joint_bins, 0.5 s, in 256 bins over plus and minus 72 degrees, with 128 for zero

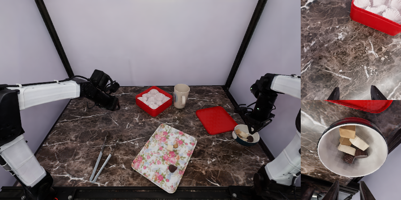R joints -10 95 72 -77 6 -39, 242 -472 107, -19 -5 -98, 44 -90 -4, 32. L joints -27 98 74 -34 3 -6, 381 194 132, 44 -30 -85, -40 -91 11, 45. Camera -171 -3 652, 76 1 -65, 0 -100 -1

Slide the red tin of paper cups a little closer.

127 128 128 128 128 127 82 110 165 170 134 127 129 90
